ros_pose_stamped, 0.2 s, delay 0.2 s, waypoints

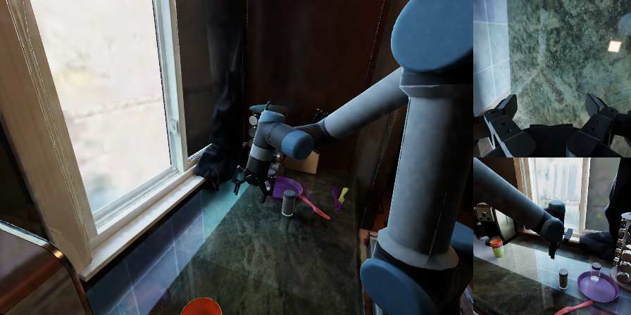R 490 -105 101, 17 16 -97, -97 -14 -19, 85. Camera 240 528 551, 39 -83 -40, -90 -43 1
pose: {position: {x: 0.4902, y: -0.1050, z: 0.1009}, orientation: {x: -0.754, y: 0.647, z: -0.015, w: 0.116}}
gripper: {position: 0.0847}

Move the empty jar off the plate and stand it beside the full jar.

pose: {position: {x: 0.4895, y: -0.2788, z: 0.1072}, orientation: {x: -0.760, y: 0.636, z: -0.117, w: -0.067}}
gripper: {position: 0.0850}
